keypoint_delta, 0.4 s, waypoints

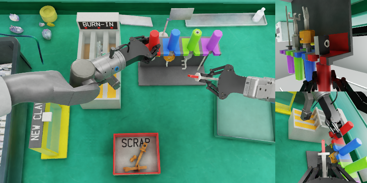R 187 565 271, -86 36 36, 14 -52 84, 8. L 61 601 400, 71 34 61, -65 0 76, 26. Camera 838, 2 93 38, 100 -2 0

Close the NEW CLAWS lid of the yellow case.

R491484509570553558563555541 L501502466517500479482500519
